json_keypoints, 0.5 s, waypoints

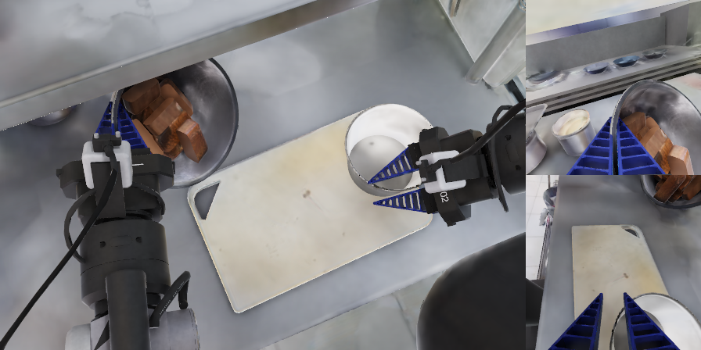R 284 -120 127, 23 76 -61, 97 -15 18, 28. L 471 163 244, 98 -22 -4, -22 -96 -17, 7. Camera 149 104 777, 31 -13 -94, -38 -93 0
{"right": {"points": [257.1, -211.8, 200.1, 261.2, -116.9, 122.9, 307.5, -123.9, 131.5]}, "left": {"points": [353.5, 189.3, 248.5, 467.6, 150.3, 241.9, 473.5, 176.5, 246.6]}}

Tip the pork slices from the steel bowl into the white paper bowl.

{"right": {"points": [253.9, -235.2, 202.2, 262.9, -142.2, 123.1, 309.5, -151.9, 131.8]}, "left": {"points": [353.7, 188.8, 249.6, 468.8, 153.9, 243.3, 473.1, 173.2, 246.5]}}
